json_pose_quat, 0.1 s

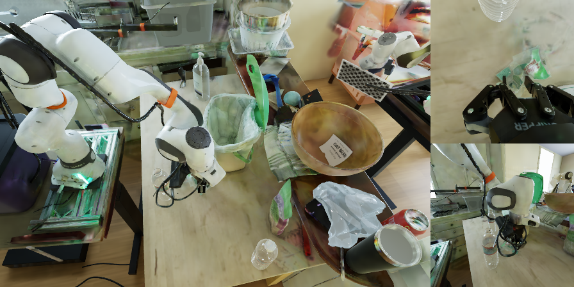R 511 -149 31, 0 12 -99, 6 99 12, 46. Camera 528 -599 880, 4 60 -80, 100 -7 0
{"arm": {"position": [0.511, -0.149, 0.031], "rotation": [0.002, -0.028, -0.998, -0.060], "gripper": 0.046}}

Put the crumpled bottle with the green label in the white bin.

{"arm": {"position": [0.510, -0.149, 0.035], "rotation": [0.000, -0.029, -0.998, -0.061]}}
